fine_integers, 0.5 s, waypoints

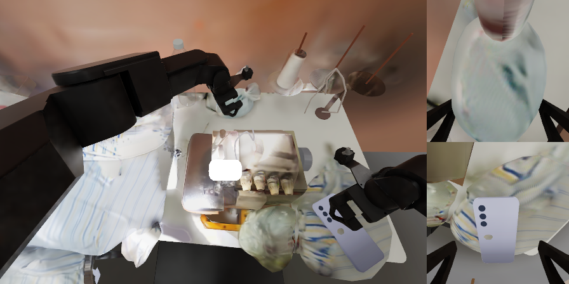R 302 -290 129, -4 -2 -100, 41 -91 0, 99. L 663 -23 61, 11 -26 -96, -92 -40 1, 99. Base. Camera 215 25 577, 49 0 -87, 0 -100 0
30210,-28965,12880,30604,6592,-597,9854,66262,-2333,6134,24775,-16189,3537,9852,0,0,0

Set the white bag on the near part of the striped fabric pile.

34180,-27802,20624,30644,6706,-16,10000,66081,-2356,5771,24779,-16207,3478,10000,-5,0,7
